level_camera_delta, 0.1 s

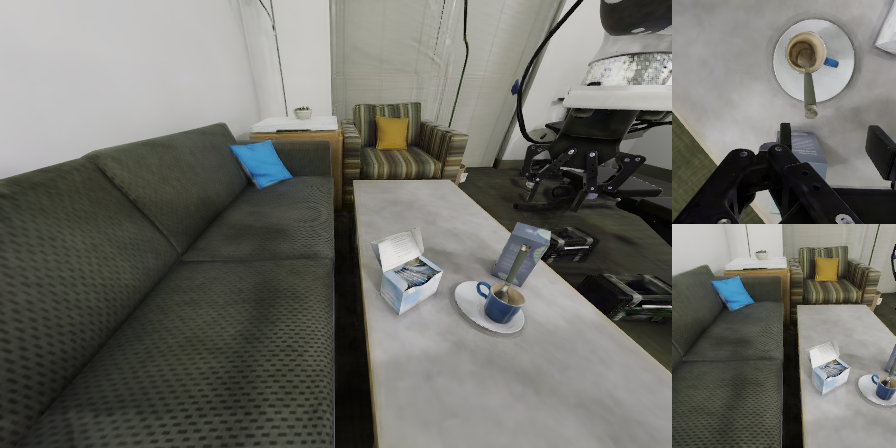R 409 190 360, -12 98 -15, -77 0 64, 60. Camera 454, -1 55 84, 100 2 0

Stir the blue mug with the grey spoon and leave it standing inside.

done
